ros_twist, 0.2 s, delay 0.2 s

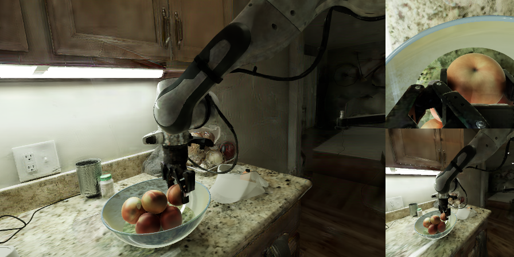R 672 -56 76, 2 0 -100, -94 33 -2, 67. Camera 319 400 380, 52 -84 -17, -85 -52 -7

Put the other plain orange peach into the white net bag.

twist: {linear: {x: -0.003, y: 0.001, z: 0.040}, angular: {x: 0.00, y: 0.00, z: 0.00}}
gripper: {position: 0.066}
